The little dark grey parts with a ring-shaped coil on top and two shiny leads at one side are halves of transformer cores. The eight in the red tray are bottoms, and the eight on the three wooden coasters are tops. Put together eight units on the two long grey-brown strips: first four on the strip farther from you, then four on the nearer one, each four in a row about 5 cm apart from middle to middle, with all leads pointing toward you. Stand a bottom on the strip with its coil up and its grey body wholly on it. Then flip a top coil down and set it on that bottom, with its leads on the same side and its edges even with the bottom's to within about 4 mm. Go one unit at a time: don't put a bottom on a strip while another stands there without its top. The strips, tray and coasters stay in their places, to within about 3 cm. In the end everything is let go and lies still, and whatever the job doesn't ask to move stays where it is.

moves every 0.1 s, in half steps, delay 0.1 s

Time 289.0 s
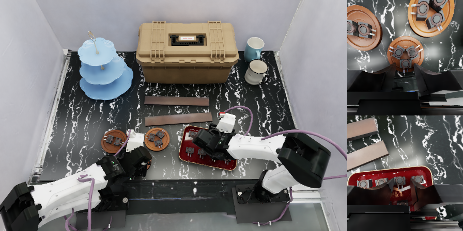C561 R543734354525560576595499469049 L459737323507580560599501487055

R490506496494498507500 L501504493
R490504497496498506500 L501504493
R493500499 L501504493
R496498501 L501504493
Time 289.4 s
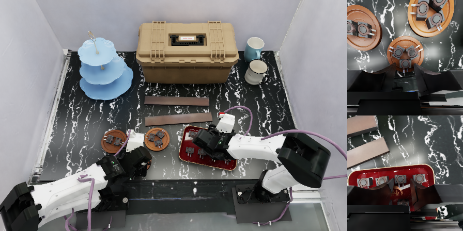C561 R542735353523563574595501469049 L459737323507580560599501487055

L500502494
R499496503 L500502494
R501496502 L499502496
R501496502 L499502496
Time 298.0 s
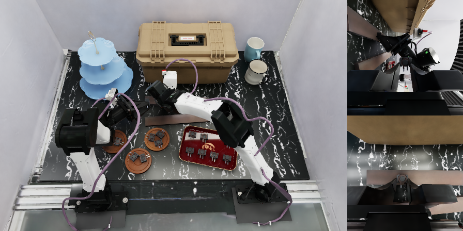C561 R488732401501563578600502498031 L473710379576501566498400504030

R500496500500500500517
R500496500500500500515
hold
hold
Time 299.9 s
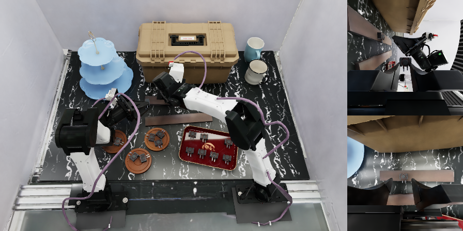C561 R490718400490562578598520496058 L473710379576502565498400505030

R461454488505494571500
R461452488504494574500
R459448489506494573500
R459444489506494575500
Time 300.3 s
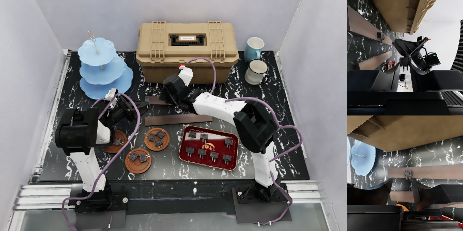C561 R489716397474558577589546495058 L473710379576502565498400505030

R459442489506494575500
R461442488506494575500
R461438488506492575500
R462436487508492574500
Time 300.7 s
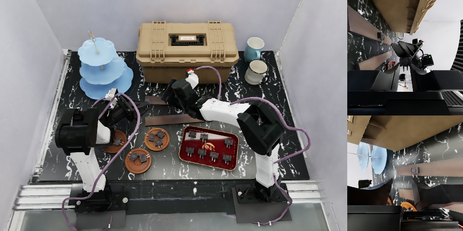C561 R488715396460549577572569493058 L473710379576502565498400505030

R465434484508492574500
R465432484509492576500
R467430483509492576500
R470430484511494575500
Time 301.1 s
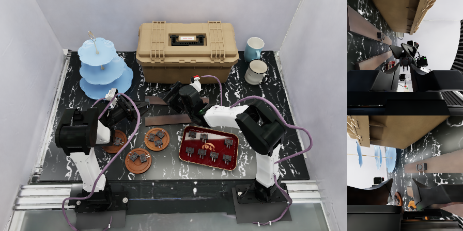C561 R487712393448536578549587493058 L473710379576502565498400505030

R472438483510494574500
R475452482508492572500
R479468480504492569500
R479474480504492559500
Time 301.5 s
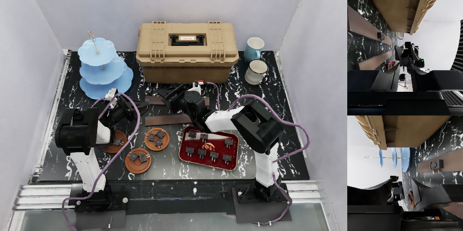C561 R486707393442517579520598494058 L473710379576502565498400505030

R478472478506492552500
R476468477509492537500
R469472471508492525500
R468480468506490515500
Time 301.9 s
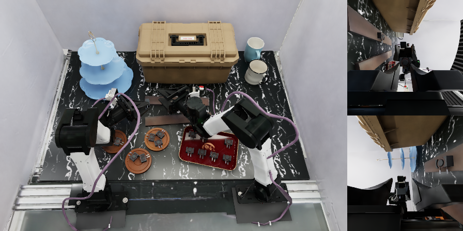C561 R485705392440506580502600494058 L473710379576502565498400505030

R468488470506492509500
R470492473504492505500
R470494473506492504500
R472494474506492504500
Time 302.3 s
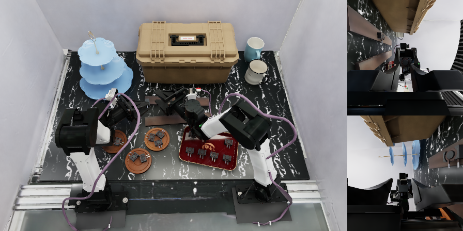C561 R482705389438504578500600495058 L473710379576502565498400505030

R472494474506492504500
R474492478506492504500
R474490478506492504500
R477490481506492504500
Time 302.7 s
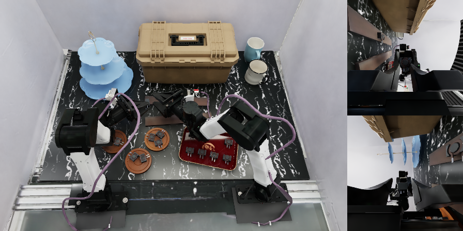C561 R479705387436504577500600494058 L473710379576502565498400505030

R475490480506492504500
R474490478506492504500
R474490478506492504500
R477490481506492504500
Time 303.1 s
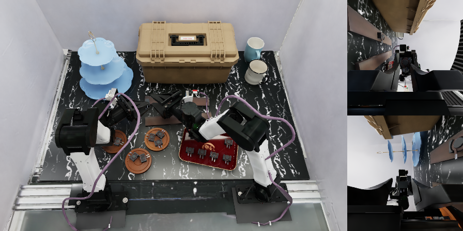C561 R478705385435504576500600495058 L473710379576502565498400505030

R482492488505494502500
R486492491505494502500
R486490491506494504500
R486492491505494502500
R486492491505496502500
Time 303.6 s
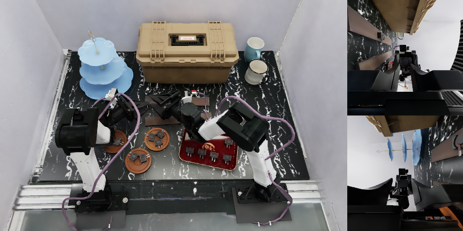C561 R477705385434504575500600495058 L473710379576502565498400505030

R489494489505496502500
R493494492
R499496496
hold
